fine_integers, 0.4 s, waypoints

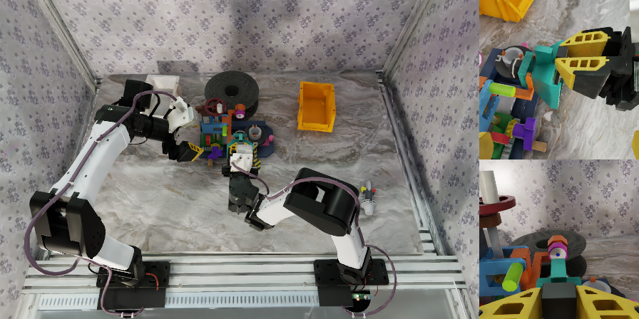R 326 -1 163, 100 -3 3, -3 -100 -6, 18. L 311 117 239, 16 -79 -59, -98 -20 1, 80. Camera -161 -6 947, 49 1 -87, -1 -100 -1
32632,-93,16260,-21717,1010,-22396,1769,31053,11693,23885,18509,-14986,9286,8001

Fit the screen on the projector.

32635,-186,16151,-21802,1029,-22432,3068,31037,11699,23880,18508,-14976,9274,8002
